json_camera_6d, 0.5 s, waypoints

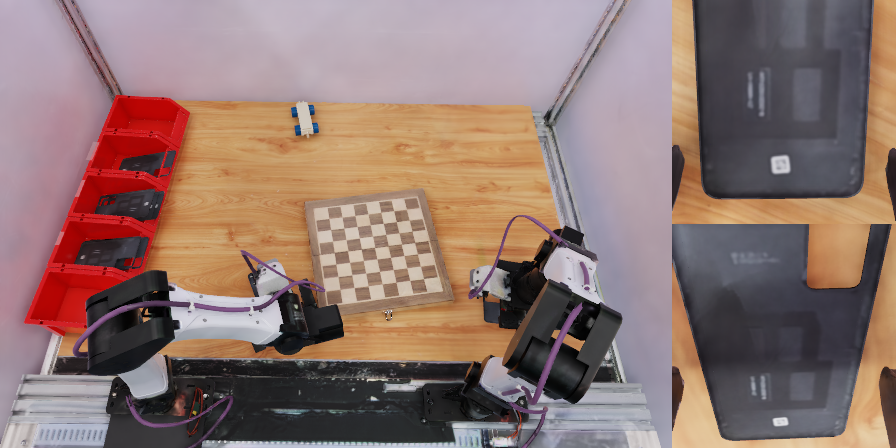R 402 175 1014, -11 43 90, 12 -89 44, 92. L -109 202 993, -22 -12 97, 92 -36 16, 91. Camera 992, 1 -49 -87
{"right": {"position": [0.402, 0.175, 1.014], "rotation": [-0.987, -0.156, -0.047, 0.119, -0.888, 0.443], "gripper": 0.092}, "left": {"position": [-0.109, 0.202, 0.993], "rotation": [-0.329, -0.924, -0.193, 0.918, -0.361, 0.163], "gripper": 0.091}}

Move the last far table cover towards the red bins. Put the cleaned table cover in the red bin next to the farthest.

{"right": {"position": [0.402, 0.179, 1.027], "rotation": [-0.982, -0.176, -0.071, 0.120, -0.863, 0.491], "gripper": 0.092}, "left": {"position": [-0.108, 0.205, 0.996], "rotation": [-0.314, -0.931, -0.183, 0.923, -0.345, 0.172], "gripper": 0.092}}
